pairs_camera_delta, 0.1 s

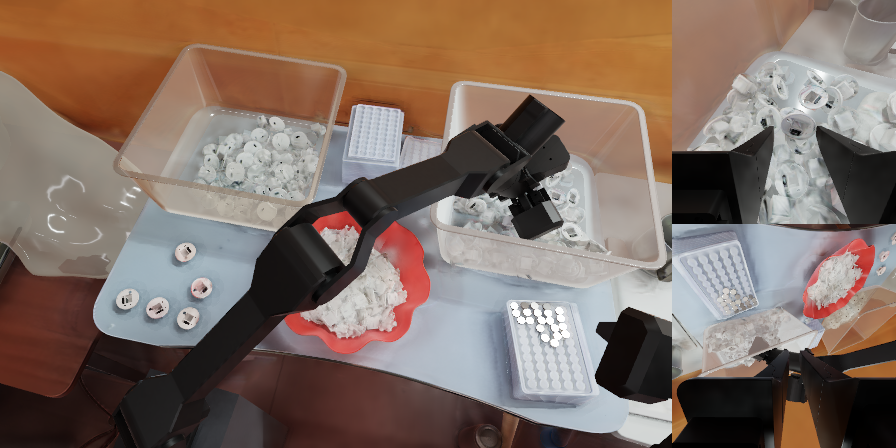R 263 102 394, -30 -18 94, -89 -29 -35, 10. L 325 -60 707, 65 9 75, 30 88 -37, 39. Camera 636, -1 -49 -87

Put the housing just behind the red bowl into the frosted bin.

R: position x=+0 y=+0 z=+0 grip=+1 | L: position x=-1 y=-1 z=-3 rotation rx=+0.2 ry=+0.2 rz=+0.0 grip=-1
